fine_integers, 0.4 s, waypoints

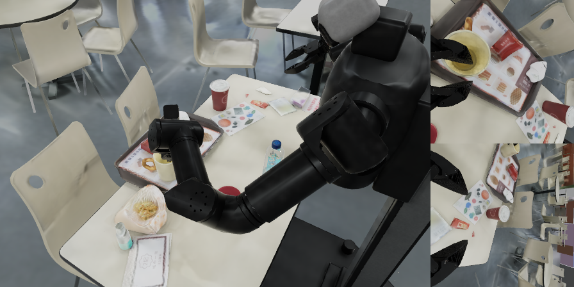R 374 -453 233, 76 29 -58, 36 -93 1, 92. L 530 97 98, 32 -47 -82, -82 -57 1, 35. Camera -26 755 967, 38 -62 -69, -86 -52 0
37379,-45312,23266,-26139,-5000,-13528,9240,52978,9662,9773,24440,-12652,7570,3511

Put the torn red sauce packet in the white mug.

37379,-45312,23266,-26139,-5000,-13528,9240,50947,12822,16025,24296,-12791,7775,3606
